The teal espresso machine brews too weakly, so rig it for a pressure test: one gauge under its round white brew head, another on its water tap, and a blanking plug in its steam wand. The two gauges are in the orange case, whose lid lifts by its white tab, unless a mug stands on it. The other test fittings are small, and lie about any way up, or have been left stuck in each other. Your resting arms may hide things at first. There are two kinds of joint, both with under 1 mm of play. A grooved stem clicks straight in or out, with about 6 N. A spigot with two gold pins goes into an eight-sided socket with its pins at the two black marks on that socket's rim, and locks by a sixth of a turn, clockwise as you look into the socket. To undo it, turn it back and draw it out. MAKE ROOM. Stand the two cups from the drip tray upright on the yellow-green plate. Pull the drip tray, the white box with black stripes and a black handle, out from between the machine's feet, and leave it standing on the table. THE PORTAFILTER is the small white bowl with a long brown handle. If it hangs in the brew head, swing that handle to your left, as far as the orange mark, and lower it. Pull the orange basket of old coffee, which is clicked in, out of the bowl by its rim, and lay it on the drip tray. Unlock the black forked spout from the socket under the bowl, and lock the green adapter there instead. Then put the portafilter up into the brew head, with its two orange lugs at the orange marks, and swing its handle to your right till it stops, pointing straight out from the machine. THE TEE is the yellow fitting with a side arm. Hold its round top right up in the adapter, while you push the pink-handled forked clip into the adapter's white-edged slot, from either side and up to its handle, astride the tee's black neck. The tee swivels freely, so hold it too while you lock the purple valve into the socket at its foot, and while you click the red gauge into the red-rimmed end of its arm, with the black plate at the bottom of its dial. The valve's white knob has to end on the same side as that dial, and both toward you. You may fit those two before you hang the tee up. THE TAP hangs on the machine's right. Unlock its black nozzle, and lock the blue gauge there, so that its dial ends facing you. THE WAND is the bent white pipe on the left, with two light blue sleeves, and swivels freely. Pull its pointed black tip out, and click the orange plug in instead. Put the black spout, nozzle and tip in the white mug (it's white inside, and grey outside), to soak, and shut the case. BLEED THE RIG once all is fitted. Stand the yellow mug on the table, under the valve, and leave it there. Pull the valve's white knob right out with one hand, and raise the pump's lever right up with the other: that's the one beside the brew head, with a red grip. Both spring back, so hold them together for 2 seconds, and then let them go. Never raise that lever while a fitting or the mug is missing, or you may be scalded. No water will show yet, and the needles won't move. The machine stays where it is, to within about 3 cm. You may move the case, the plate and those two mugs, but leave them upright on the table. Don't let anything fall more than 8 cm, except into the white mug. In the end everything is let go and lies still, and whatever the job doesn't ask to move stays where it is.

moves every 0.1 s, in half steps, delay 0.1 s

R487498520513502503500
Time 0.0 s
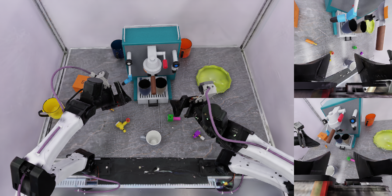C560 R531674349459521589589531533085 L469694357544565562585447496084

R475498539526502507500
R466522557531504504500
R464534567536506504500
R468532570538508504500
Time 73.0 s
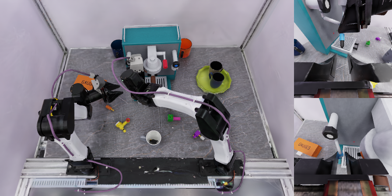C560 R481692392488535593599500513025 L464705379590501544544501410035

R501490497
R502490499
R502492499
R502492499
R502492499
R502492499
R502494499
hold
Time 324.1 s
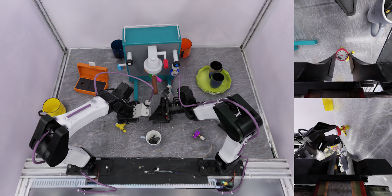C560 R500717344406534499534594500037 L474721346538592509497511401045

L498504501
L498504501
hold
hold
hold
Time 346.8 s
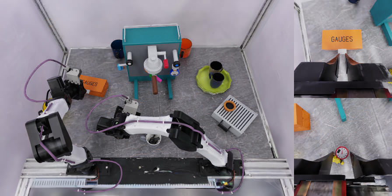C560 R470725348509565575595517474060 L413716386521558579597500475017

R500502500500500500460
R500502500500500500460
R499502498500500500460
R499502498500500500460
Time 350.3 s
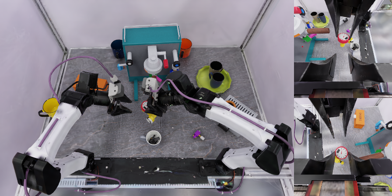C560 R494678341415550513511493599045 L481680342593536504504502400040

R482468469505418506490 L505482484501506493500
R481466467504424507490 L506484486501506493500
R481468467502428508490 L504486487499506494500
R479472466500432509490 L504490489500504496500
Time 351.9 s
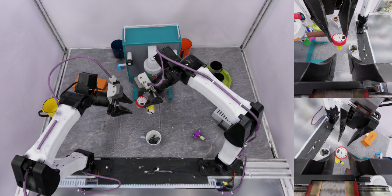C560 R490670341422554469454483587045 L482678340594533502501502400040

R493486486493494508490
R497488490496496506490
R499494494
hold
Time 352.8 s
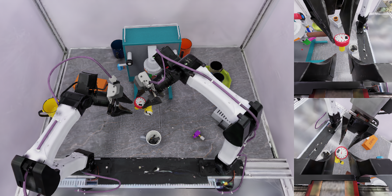C560 R489668339421549464451484586045 L482678340594533502501502400040

L528504511502502504495
L530506512
L525506510
L522508504500498500500
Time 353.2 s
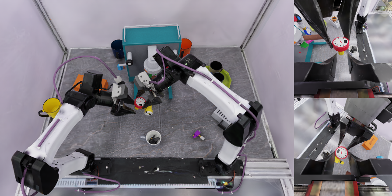C560 R489668339421549464451484586045 L486678339594534499498502400035

L514508506
L506502508
L503500510
L500500509
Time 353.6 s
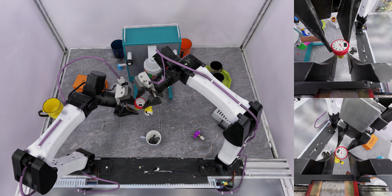C560 R489668339421549463451485586045 L488679339594534498498502400035

L499502507
L501502506
L500502504
L500502504
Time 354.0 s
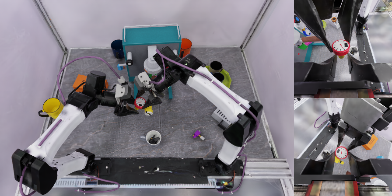C560 R489668339421549463451484586045 L488679339594534499498502400035

hold
hold
L500502500498500501465
L500502500498500501465
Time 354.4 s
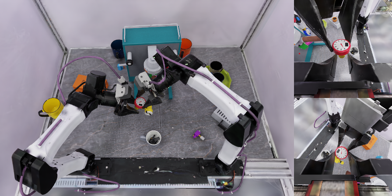C560 R489668339420549464451484586045 L488679340594534500499503400035

L500500500500500500478
L499500498500500500482
L499500498500500500482
L499500498500500500482
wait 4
L500504500
L500508500
R498500501497500499516 L499506498
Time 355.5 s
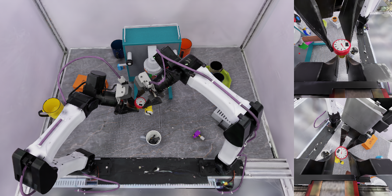C560 R489668339421549464451484586045 L488680340594534500499502400020

R498498501498500501516 L499506498
R499498498498500501515 L498504496
hold
L501496497
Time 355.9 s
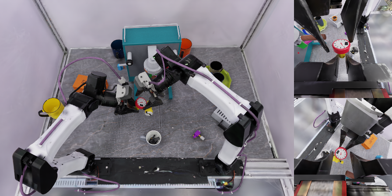C560 R489668339421550465452483586060 L488681340594535500500502400020

L501496497
L502496499
L502496499
L502496499
L500496500
L500496500
L500496500
L500496500
L500496500
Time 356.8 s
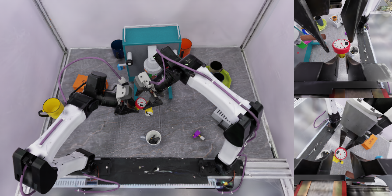C560 R489668339420549464451484586060 L488681340594535500500502400020

L500496500
L500496500
L500496500
L500496500
L500496500
L500496500
L500496500
L500496500
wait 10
R522490504499498498500
R546480506498498496500
R564482513497504495500
R574490519498512492500
R582520508496520484500
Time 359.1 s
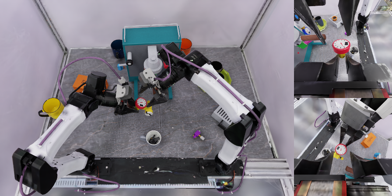C560 R494665342420549466453484587060 L488681340594535500499502400020

R587538495495526480500
R603564487492538470500
R614580490491548464500
R620592498493558459482
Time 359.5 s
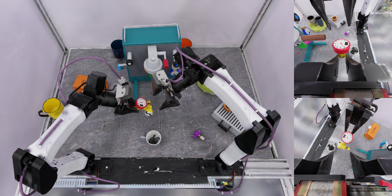C560 R505668340420553472461490592060 L488681340594534500499502400020

R620600503492564457482
R618606504490570453486
R615610503489574452500
R611614503488578450500
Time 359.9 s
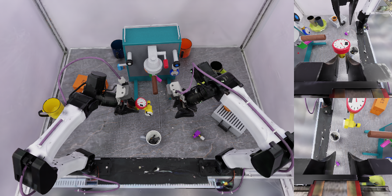C560 R525683335426567492490502600042 L488681340594534500499502400020

R610618501489580447500
R609620499488582445500
R609620499488584445500
R610618496489582447500
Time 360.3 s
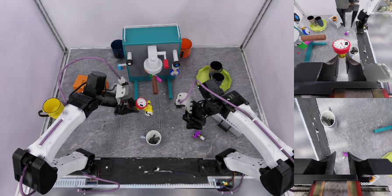C560 R538698331440580506520508598042 L488681340594534500499502400020

R608614493491578446500
R602600494492568453500
R593588494495558458500
R573564499496542466500
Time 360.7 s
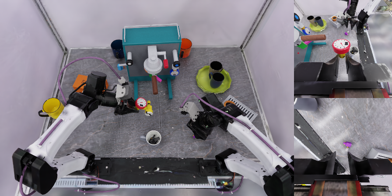C560 R554717325466593515556508582042 L488681340594534500499502400020

R558548500498530474500
R538526505500518482500
R527516509502512486500
R521510510503508487500
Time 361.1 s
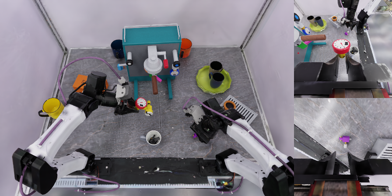C560 R560723324476596515567505574042 L488681340594534500499502400020

R518508509503506487500
R520508508503504487500
R519508506501504488500
R516508505501502488500
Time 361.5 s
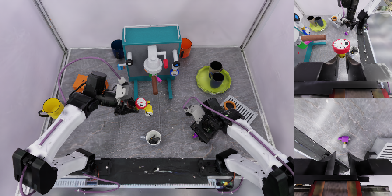C560 R560724324477596517569503573042 L488681340594534500499502400020

R513506503500502491500
R507506501
R504504500
R500502500
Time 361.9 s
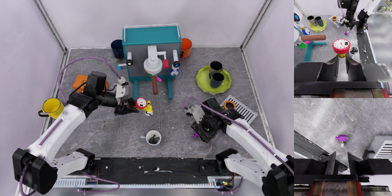C560 R562725325482597518570500572042 L488681340594534500499502400020

hold
hold
hold
hold
R496512506501500502486
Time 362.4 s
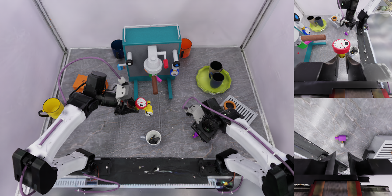C560 R562725325482597518570500572042 L488681340594534500499502400020

R496526513504500503486
R496538513501500502490
R497542513
R494536514
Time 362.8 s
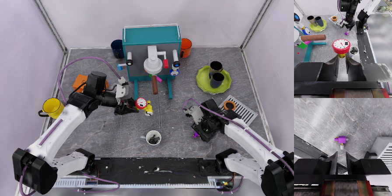C560 R562729325483597517570500572029 L488681340594534500499502400020

R494532514
R494528510503498501500
R496526504500498500500
R497516504
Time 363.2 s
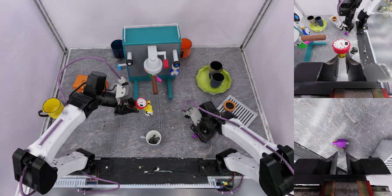C560 R562735326483597516570501571029 L488680340594534500499502400020

R497508504
R497502504
hold
hold
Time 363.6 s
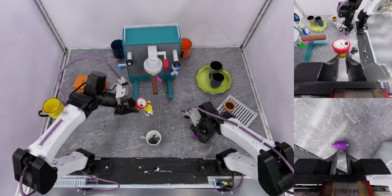C560 R562736326483597516570501571029 L488680340594534500499502400020

hold
R499500498500498500471
R499500498500498500471
R500500500500498500482
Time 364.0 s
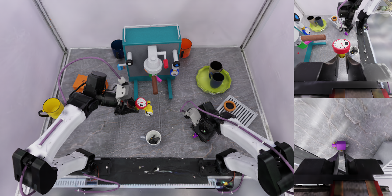C560 R562736326483597516570501571015 L488680340594534500499502400020

R500500500500498500488
R500500500500498500488
R500500500500500500488
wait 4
R502478490496500500490 L506492513522500496490
R504458480491502500490 L514482524545500491490
R484436490493514513490 L515480526561500487490
R461420506497526526490 L514486520569500486490
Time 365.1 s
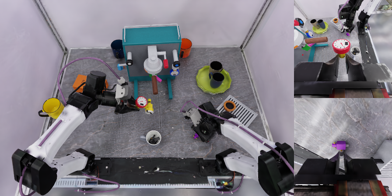C560 R563736325484598515570501571013 L489679341595533501499507400020

R428416522499550552490 L508494516572496487490
R407420529497568571490 L506494517573496486490
R398420533496580580490 L504492518578494486490
R388412545499586588490 L503486519581494484490
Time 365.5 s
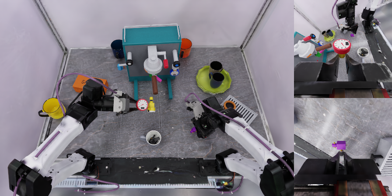C560 R555725328469593521582515555013 L491677340597522508498542409020

R389406555503588590490 L505488520580492482490
R391404559504590592490 L505486520579492483490
R397408558505590594490 L509486522572490482490
R400404559505590596490 L510484524568490484490
